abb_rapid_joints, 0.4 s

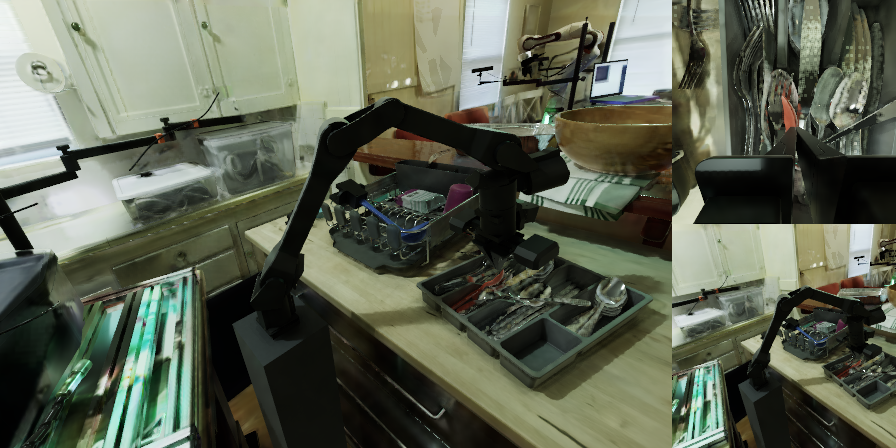R joints -35 120 96 -55 -6 -22, 375 -241 77, 21 -3 -98, -21 -98 -2, 0. Camera -168 -459 442, 53 73 -43, 77 -63 -11
MoveAbsJ [-34.9,120.3,96.2,-55.0,-5.6,-22.2], vmax, fine, tool0;
g_MoveTo 0.0;

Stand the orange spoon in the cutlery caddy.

g_MoveTo 26.4;
